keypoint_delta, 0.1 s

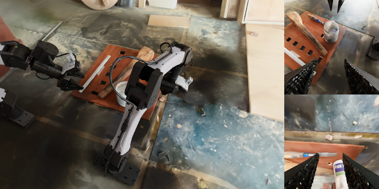R 113 668 540, -17 98 5, -29 0 -96, 59. L -277 569 502, 70 71 11, 15 0 -99, 70. Camera 776, 0 80 60, 100 1 0

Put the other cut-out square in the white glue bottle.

R513529503500498512476497511 L500500500
